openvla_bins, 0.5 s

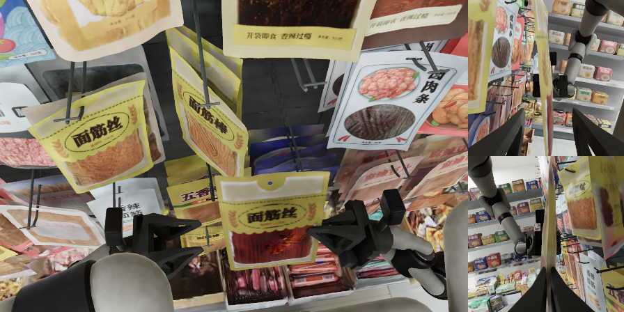R 127 117 654, -93 -17 -31, -7 -76 64, 4. L -62 127 637, 95 -27 -15, 12 77 -62, 42. Camera 1689, 0 -48 -87

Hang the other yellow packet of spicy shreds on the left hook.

128 128 128 128 128 128 0 136 126 128 127 131 126 109
